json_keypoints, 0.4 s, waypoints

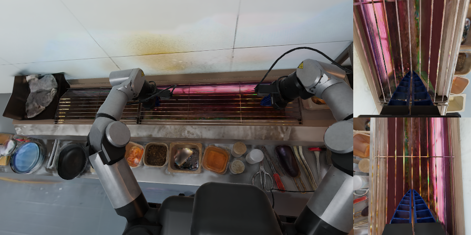R 490 -214 177, 1 40 -92, 100 -1 1, 4. L 495 288 177, 0 -15 -99, -100 1 -1, 4. Camera 146 3 1054, 29 20 -94, 6 -98 -19
{"right": {"points": [488.1, -261.6, 287.1, 477.7, -213.9, 176.8, 501.7, -214.1, 177.1]}, "left": {"points": [494.2, 305.2, 295.3, 482.7, 287.7, 176.5, 506.7, 287.4, 176.7]}}

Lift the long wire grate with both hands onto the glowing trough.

{"right": {"points": [487.8, -262.3, 284.1, 469.1, -214.4, 174.0, 508.1, -214.7, 174.1]}, "left": {"points": [494.1, 305.8, 292.8, 474.4, 288.7, 174.1, 513.4, 288.3, 174.1]}}
